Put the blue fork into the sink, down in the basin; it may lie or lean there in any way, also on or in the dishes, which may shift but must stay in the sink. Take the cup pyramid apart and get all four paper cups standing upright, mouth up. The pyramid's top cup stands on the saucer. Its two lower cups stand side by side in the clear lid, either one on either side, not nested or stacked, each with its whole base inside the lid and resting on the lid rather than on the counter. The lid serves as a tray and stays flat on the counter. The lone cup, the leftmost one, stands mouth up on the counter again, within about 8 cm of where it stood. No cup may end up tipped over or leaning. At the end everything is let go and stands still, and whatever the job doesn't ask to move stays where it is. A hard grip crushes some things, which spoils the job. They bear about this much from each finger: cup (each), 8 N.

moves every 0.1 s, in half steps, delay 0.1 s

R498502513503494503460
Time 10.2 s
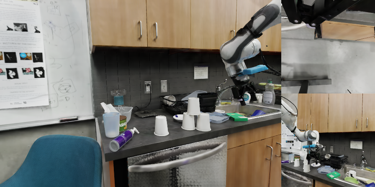C507 R641545431525594477409515463089e643435337

R495504527505490509460
R486508562512474519460
R479514593516460529462
R471518622520448539471
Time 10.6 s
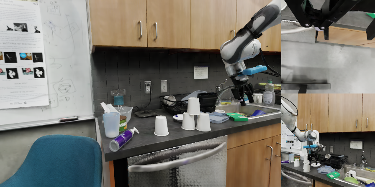C507 R640545436523596483411513456063e643435338

R466520640522440545480
R464520653524436549490
R464522658524434549500
R465522660524434546500
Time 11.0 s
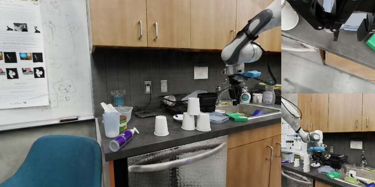C507 R636548454503600499426501433039e643436345

R465522663525434545500
R464522667525434545500
R465524671525434545500
R469524667525436542500
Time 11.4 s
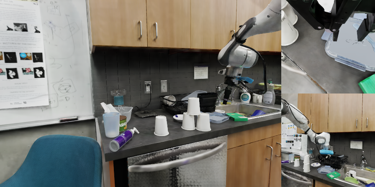C507 R630550474477597508451495413039e640439360

R472524659522440542500
R479520628517452533500
R482514601512462527500
R485506566508476517500
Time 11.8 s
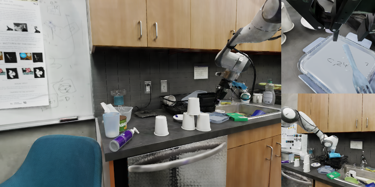C507 R627553492458590509475498403039e638446377

R486498540505486512500
R489492524502492509500
R490490512501494507500
R493490510501496507500
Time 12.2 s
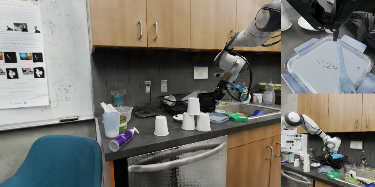C507 R626555499453588508483500401039e638450385

R494494508501496507500
R498498507
R500500506
R500502503
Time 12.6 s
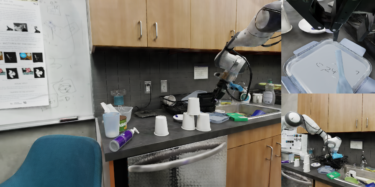C507 R625553499451587507485500401039e638451385

hold
hold
hold
hold
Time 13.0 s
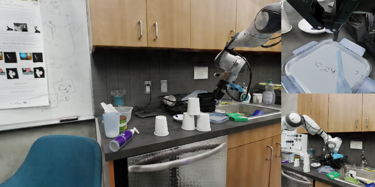C507 R625554500450586507486500401039e639451386

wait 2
R500510497499502496500
R500522497499502490500
R502552493496502481500
R502582490497502470500
R500596489496502466500
R498598489496502469500
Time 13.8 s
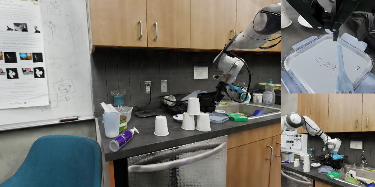C507 R625559500455589506486500401039e637453387

R500580492497504476500
R504562496499504482500
R510548496501504486500
R510540496500504489500
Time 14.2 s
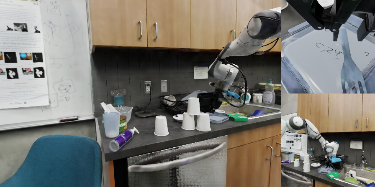C507 R623571499462592504487499401039e634456391

R507536496502504490500
R506534495502504493500
R504528496502504493500
R504522496502502493500
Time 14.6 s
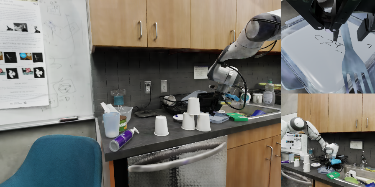C507 R624576499464593503486498401039e634457393

R504514499503502494500
R504510499503502494500
R504506499503502494500
R504506499503502494500
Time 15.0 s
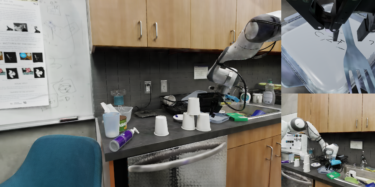C507 R624578498464593503486498401039e634458393

R504504499503502494500
R504504499503502494500
R503504497503502494462
R503504494502502496462
R502500493500502497465
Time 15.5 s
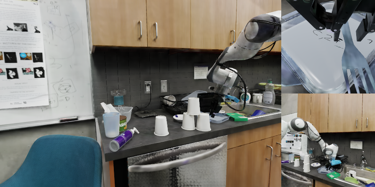C507 R624578499465594505485500401031e633458393

R500500489499500499474
R500502489499500499483
R500502489499500499486
R500502492499500499486
